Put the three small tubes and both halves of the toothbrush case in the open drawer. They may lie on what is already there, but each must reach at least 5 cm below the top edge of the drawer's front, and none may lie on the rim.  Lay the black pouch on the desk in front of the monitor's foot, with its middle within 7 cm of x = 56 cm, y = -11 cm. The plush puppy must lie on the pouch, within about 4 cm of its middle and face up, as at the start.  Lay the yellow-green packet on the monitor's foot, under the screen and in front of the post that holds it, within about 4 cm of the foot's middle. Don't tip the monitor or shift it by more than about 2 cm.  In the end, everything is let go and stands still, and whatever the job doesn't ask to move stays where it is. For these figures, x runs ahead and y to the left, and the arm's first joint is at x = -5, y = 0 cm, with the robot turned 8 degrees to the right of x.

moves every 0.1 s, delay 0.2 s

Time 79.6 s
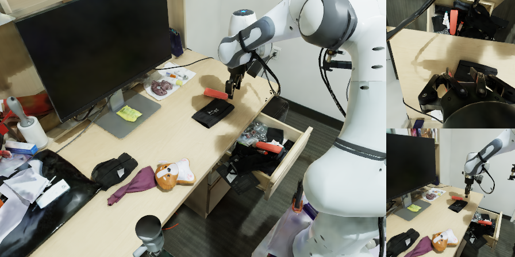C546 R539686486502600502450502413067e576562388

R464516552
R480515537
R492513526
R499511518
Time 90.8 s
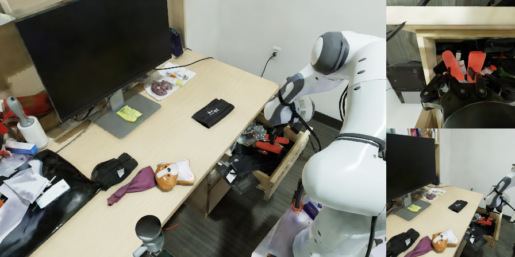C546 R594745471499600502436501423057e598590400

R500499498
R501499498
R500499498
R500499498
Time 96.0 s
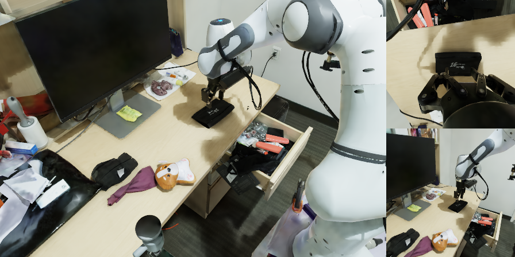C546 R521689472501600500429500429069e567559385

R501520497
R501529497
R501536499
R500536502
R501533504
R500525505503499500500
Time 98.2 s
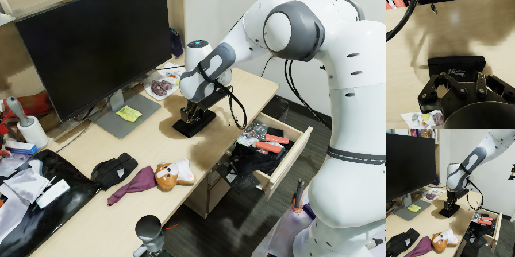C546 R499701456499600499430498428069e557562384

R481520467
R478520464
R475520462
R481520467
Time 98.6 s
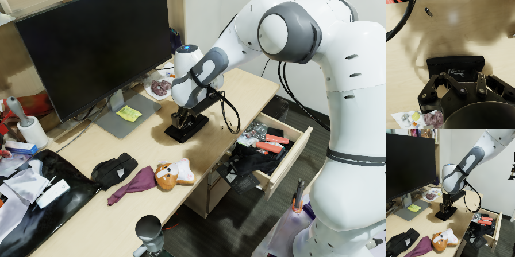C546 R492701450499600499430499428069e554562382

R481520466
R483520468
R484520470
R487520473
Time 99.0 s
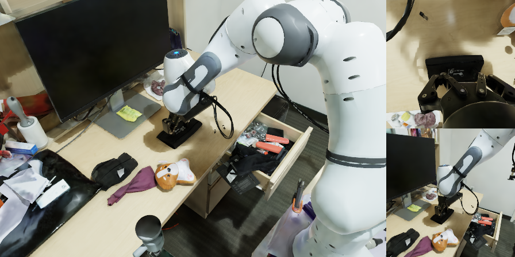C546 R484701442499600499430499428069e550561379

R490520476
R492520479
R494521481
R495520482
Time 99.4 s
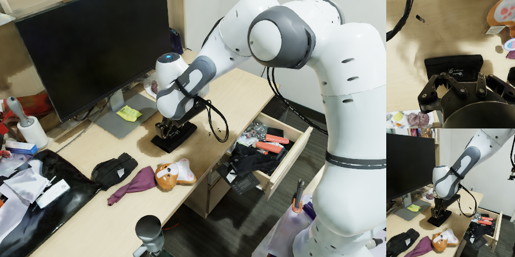C546 R478701437499600499430499428069e547561378

R496520482
R496520482
R495520482
R497520483
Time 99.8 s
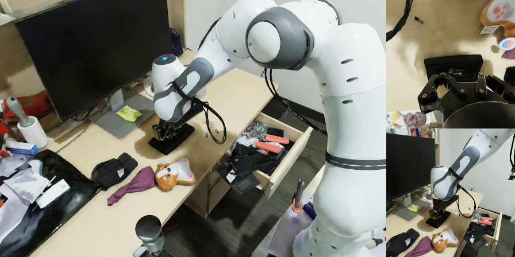C546 R476701435500600499430499428069e546561377

R499520486
R501520488
R502520489
R503520490
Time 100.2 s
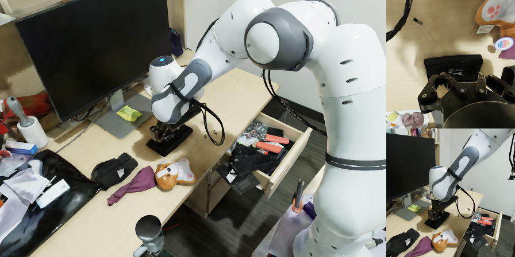C546 R474701433500600499430499428069e545561377

R500500500500500500500
hold
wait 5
R501502500
R501502500
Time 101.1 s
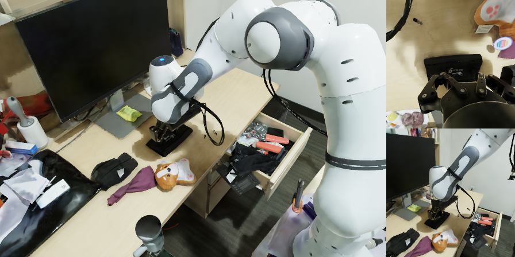C546 R474701433499600499430498428069e545561377

R501502500
R501502500
R501502500
R501502500
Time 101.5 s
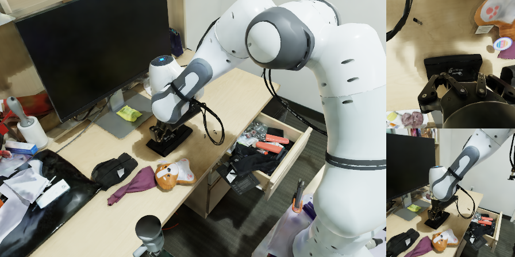C546 R474701433499600499431499428069e546561377

hold
hold
R500483500
R500465500
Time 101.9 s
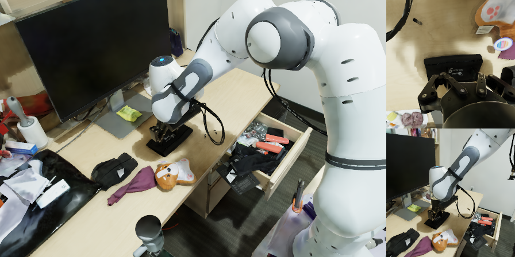C546 R474701433500600499431499428069e546561377

R502451492500497500518
R504441484501493500518
R508449470501480500515
R514461457500468500506
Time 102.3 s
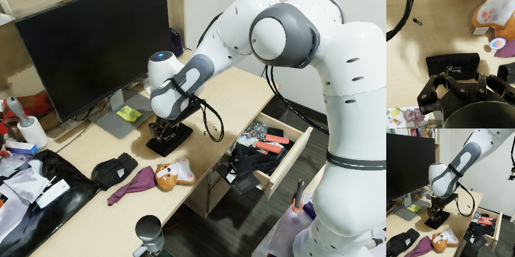C546 R474695433500600499431499428077e548558375

R519476446500460500500
R523486442500456500500
R523490441501454501500
R522491442502453502500
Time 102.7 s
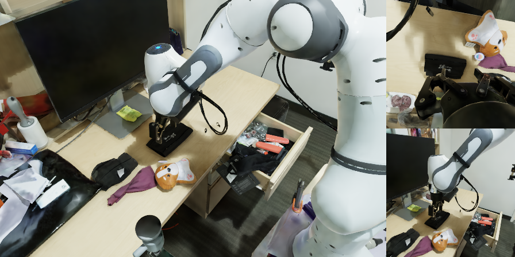C546 R475686422501600498455498411087e552550369

R522490444503453502500
R522490445504453502500
R519489454504459503500
R517489462504465503500
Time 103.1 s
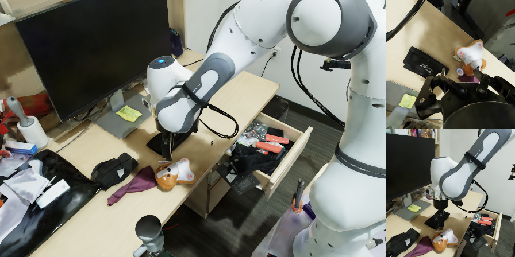C546 R478686406502600496493496400087e555545363

R513489479504477503500
R509490492503487502500
R505491501503493503500
R502492505503496503500
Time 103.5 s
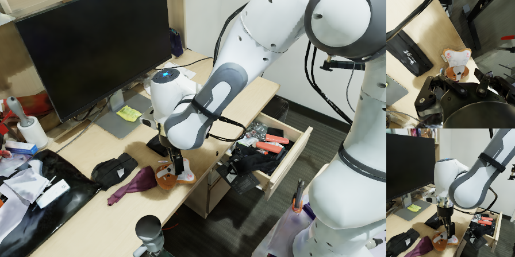C546 R483685391502600498531497405087e558540356

R500492505502497503500
R499492504502498503500
R500493503502499502500
R500494501
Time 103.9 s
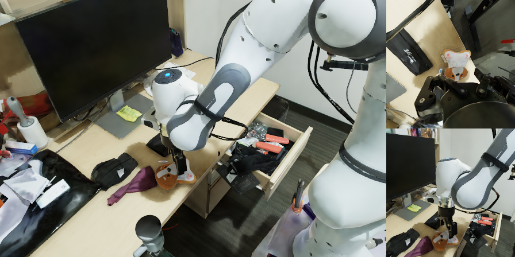C546 R484685391502600499534498406087e559539355

R500497499
R500499498
R499500498
R498501498
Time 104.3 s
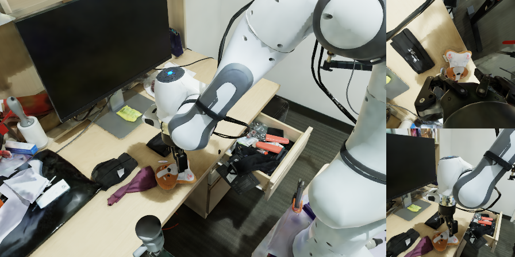C546 R484683392500600501535501406087e559538353

R498501499
R498501499
R498501499
R498501499
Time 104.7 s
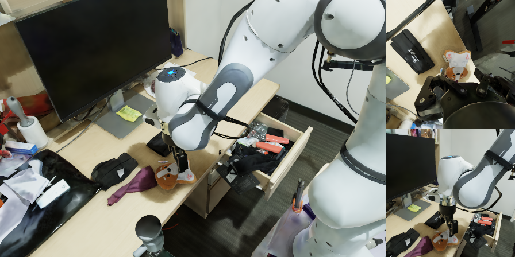C546 R484683392500600501535500406087e560538352

R498501500
hold
hold
hold
hold
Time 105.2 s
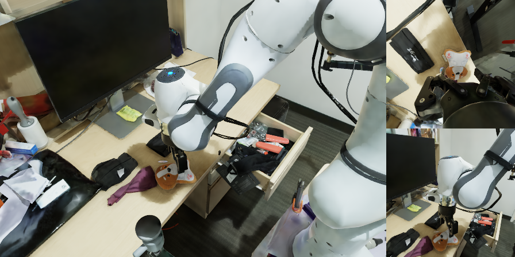C546 R484683392500600501535500406087e559538352

hold
hold
hold
hold
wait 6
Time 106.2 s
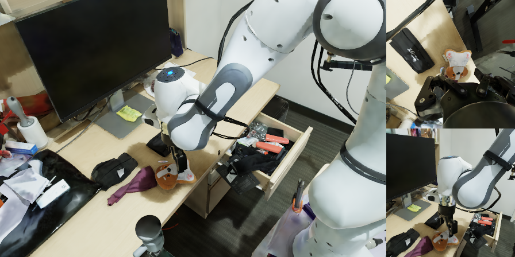C546 R484683392500600500535500406087e559538353

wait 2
R501509500
R501518500500501500500
R500526500
R498532500501502501500
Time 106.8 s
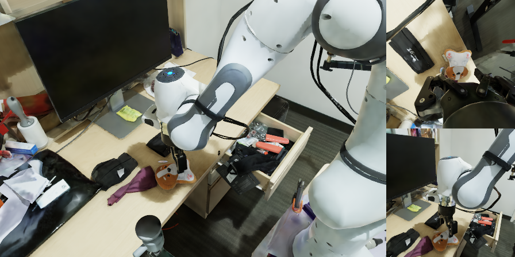C546 R483683392500600500535500406087e559538353

R497534500
R496534500500502501500
R495531501
R494528502
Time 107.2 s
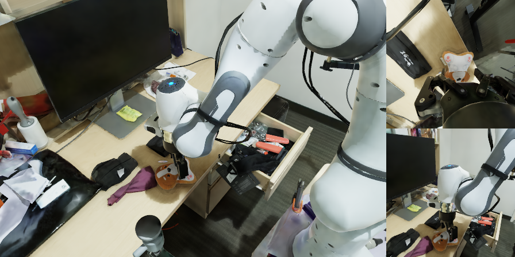C546 R485692391501600500533499406087e556542359

R494522502
R495518502
R495512501
R496508501
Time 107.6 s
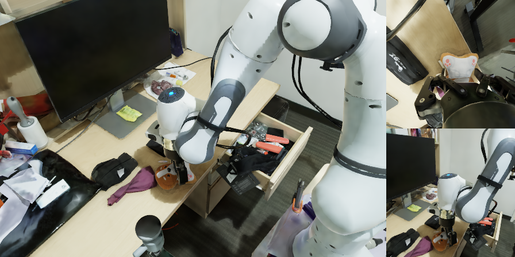C546 R485700391502600499532498405087e552546364

R496504501
R496501501
R497500501
R497500501
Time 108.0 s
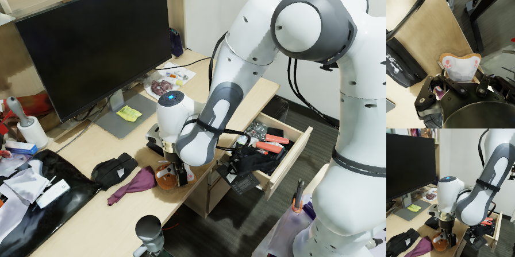C546 R484703391502600498532498405087e551548365

R498501501502500502460
R499501500501500501460
R501501499500500501460
R501501498500500500460
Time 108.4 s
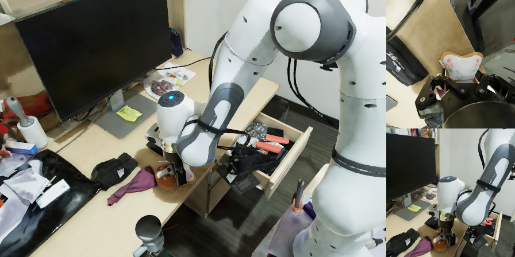C546 R483702392500600500532500405084e551548366

R502500499500500500460
R502500499500500500460
R502489499500500500460
R502477499500500500460
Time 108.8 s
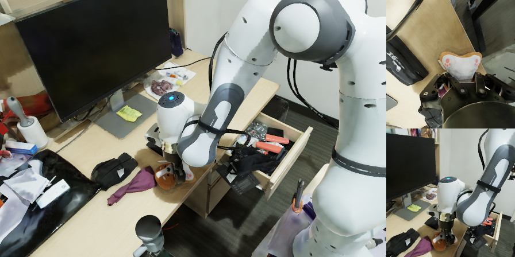C546 R483703392500600500532500405059e551548366

R502464499
R504452499
R508453499
R512458499
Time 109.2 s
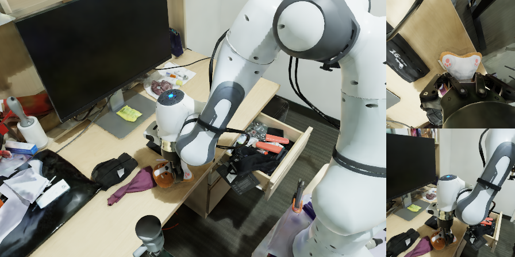C546 R481701392498600500531501405059e551548365

R513471497500499497490
R513482496499499497490
R512489496499499497490
R511492496498498498490
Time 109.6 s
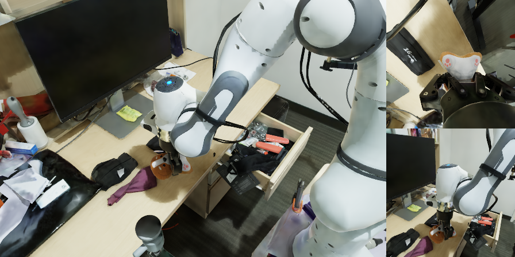C546 R481690393498600502531502405059e556542359

R510493497498498498490
R509492498
R507492499
R504494499
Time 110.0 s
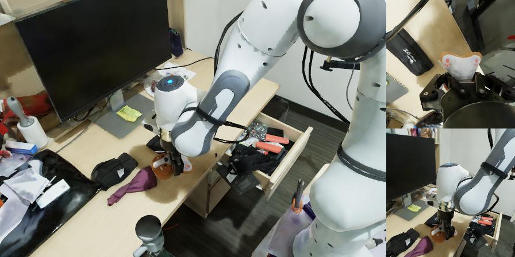C546 R482689392499600501531501405059e557541358

R502496499
R501499499
hold
hold
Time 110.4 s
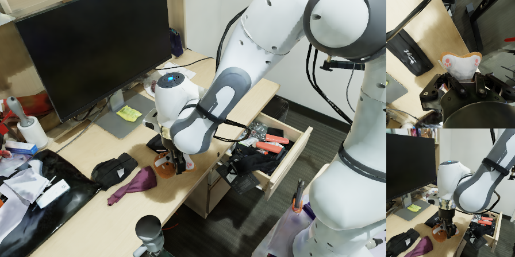C546 R483687392500600500532500405059e558540356

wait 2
R498501500
R498501500
R498501500
R498501500
R498501500
R498501500
R498501500
R498501500
R498501500
R498501500
R498501500
R495501518500493500490
R493500535500486500490
R489500562500476500490
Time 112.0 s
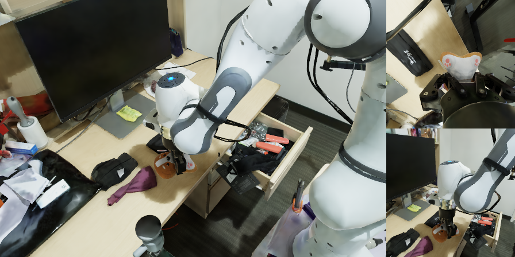C546 R484687392500600500533500406059e558540356

R488501582500469499490
R487504593500465499490
R485506596500463499490
R485513584499465499490
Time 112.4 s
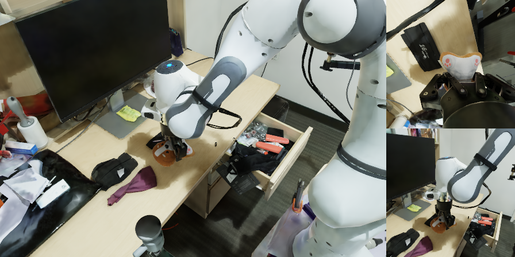C546 R481685407499600501554501416059e559543362

R486519572499467499490
R488527551500477499490
R490532536500486499490
R494534521500493498490
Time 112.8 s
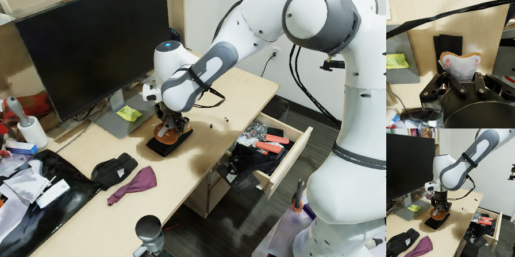C546 R478687430498600500579501438059e559553376

R496533513501496498490
R498523509502497497490
R497513508502498498490
R497505508503498498528
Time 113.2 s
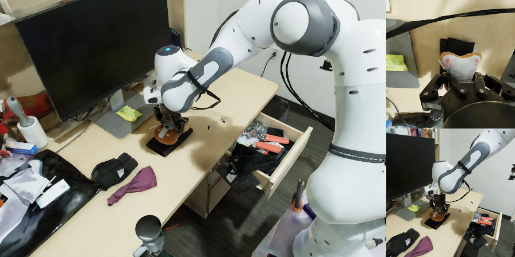C546 R477696436498600498583500444059e558561383

R498502508503499498528
R500502507503499498528
R501503506503499498521
R501503505502499498512
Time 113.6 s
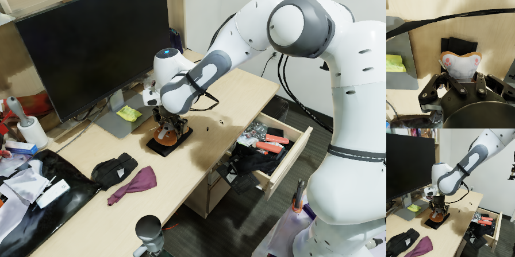C546 R476697436498600498583500445066e557563384

R501503503
R500502502
hold
hold
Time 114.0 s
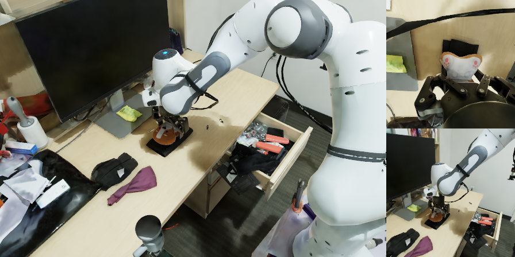C546 R476698438499600500584500446087e556563384

hold
hold
hold
hold
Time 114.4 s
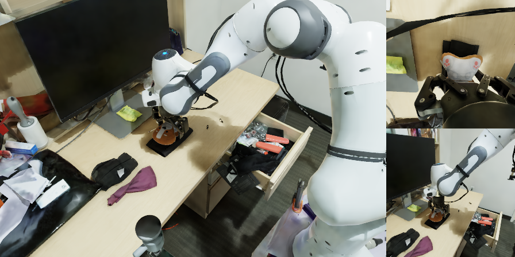C546 R476698438500600500584500446087e556563384

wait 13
R500480499
R501462499
R505435497
R511415494
R531413480
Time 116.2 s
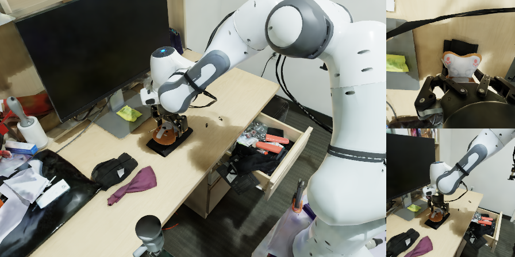C546 R475696438500600500584500446087e556563384

R550420465
R566436454
R574449450
R567464457
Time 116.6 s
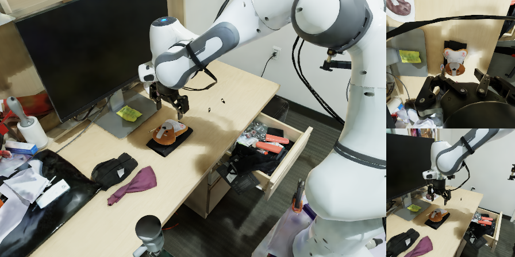C546 R478669435499600500583501445087e563548371

R557473465
R539484477
R525492486
R515497493
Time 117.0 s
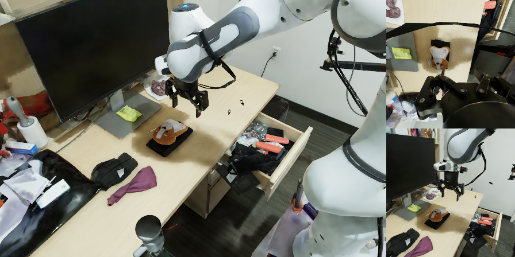C546 R493658424500600499584499445087e568536352

R510500496
R507501499
R505500501
R502499501
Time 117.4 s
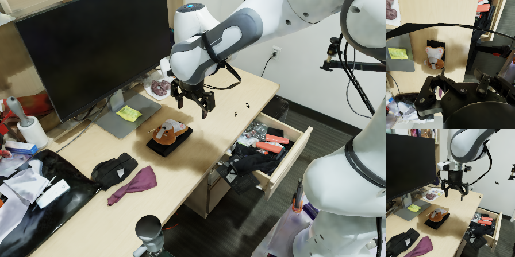C546 R497656421502600500584498445087e568533345

hold
R498499500
R498499500
hold
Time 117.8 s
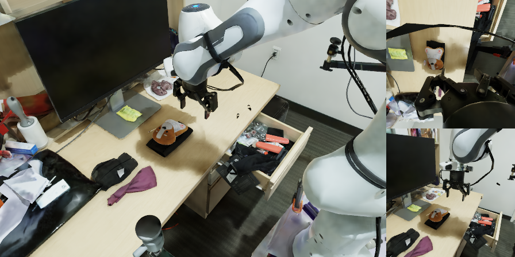C546 R499657421500600500584500446087e568533344

hold
hold
hold
hold
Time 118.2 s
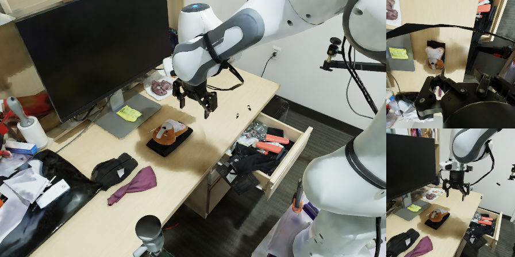C546 R499656421500600500584500446087e568533343

hold
hold
hold
hold
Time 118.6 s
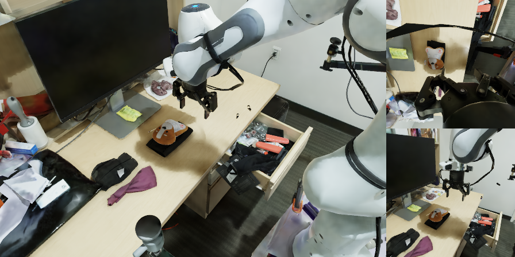C546 R499656421500600500584500446087e568533343

hold
hold
hold
hold
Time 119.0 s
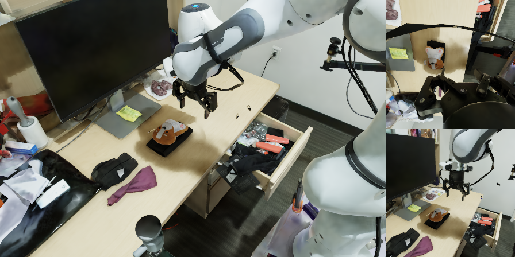C546 R499656421500600500584500446087e568533343

hold
hold
hold
hold
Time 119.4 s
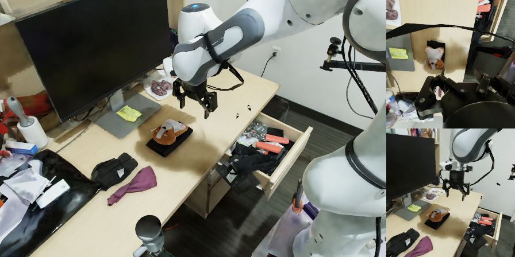C546 R499656421500600500584500446087e568533343

done
